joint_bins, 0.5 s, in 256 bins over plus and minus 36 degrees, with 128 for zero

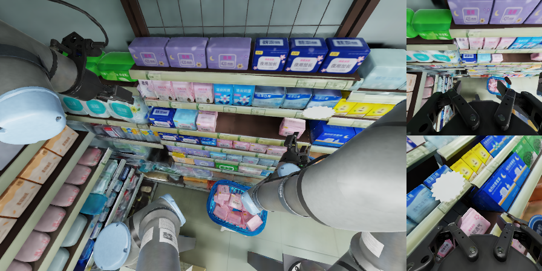R joints -48 -119 -138 -103 -22 225, 551 -314 70, 90 -43 0, -29 -62 -73, 87. L joints -46 -54 -111 -84 71 40, 375 360 427, 47 -1 -88, -1 -100 0, 88. Camera 73 -4 764, 52 19 -83, 20 -98 -10

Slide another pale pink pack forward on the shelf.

131 129 126 129 131 128 254 128 128 128 128 128 128 255
